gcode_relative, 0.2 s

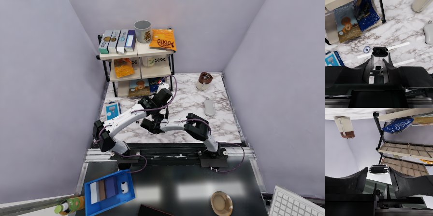R 303 46 163, 95 -25 -20, 25 97 -1, 69. L 291 55 243, 77 -14 -63, -23 -97 -7, 32. Camera -166 47 964, 49 0 -87, -1 -100 0

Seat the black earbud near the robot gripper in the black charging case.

T1 G91 G1 X0.0 Y0.0 Z0.0 A0.0 B0.0 C0.0 S27.5
T2 G91 G1 X3.3 Y-0.2 Z-5.7 A0.1 B0.2 C-0.1 S32.5
